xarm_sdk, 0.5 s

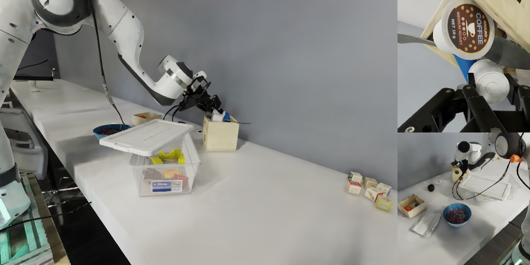R 791 -167 166, 69 -36 -63, 9 90 -42, 39. Camera 60 -749 367, 68 66 -32, 71 -71 6
arm.set_servo_cartesian([791.3, -166.8, 165.7, -146.1, 40.6, -161.9])
arm.set_gripper_position(378)

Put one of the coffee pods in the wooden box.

arm.set_servo_cartesian([783.7, -102.3, 195.1, -152.5, 36.8, -165.3])
arm.set_gripper_position(1)
